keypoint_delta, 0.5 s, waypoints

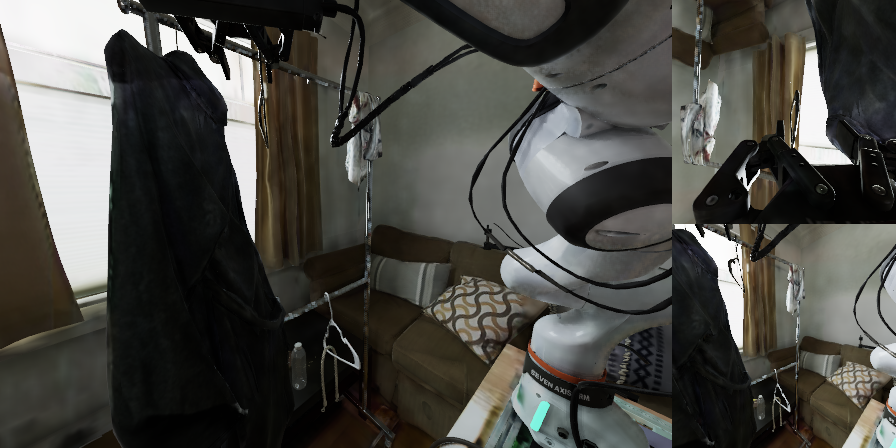R -138 -167 395, -19 40 89, -98 1 -22, 60. Camera 862, 0 19 98, 100 0 0

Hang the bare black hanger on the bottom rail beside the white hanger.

R491510574485535479511534481
